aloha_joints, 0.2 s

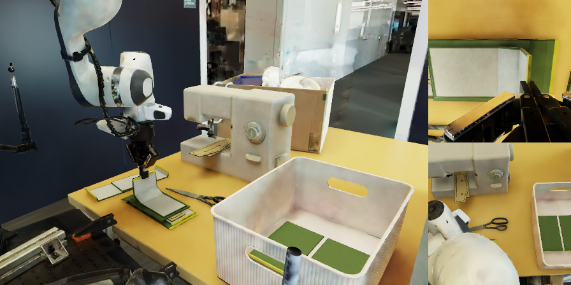R joints -8 27 29 -128 -27 148 37, 493 217 88, -1 -1 -100, -10 100 -1, 3. Camera 73 -566 493, 63 70 -33, 75 -66 0
[-0.132, 0.480, 0.515, -2.226, -0.465, 2.588, 0.641, 0.04]

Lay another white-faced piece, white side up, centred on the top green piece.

[-0.109, 0.496, 0.492, -2.226, -0.473, 2.618, 0.648, 0.00]
